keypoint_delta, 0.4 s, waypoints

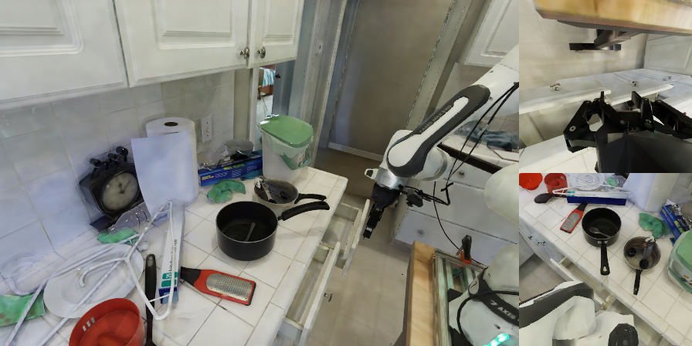R 398 569 620, -20 94 -26, -50 -33 -80, 62. Camera 585, 3 51 86, 100 -7 0

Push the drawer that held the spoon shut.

R508556485486497503497500506
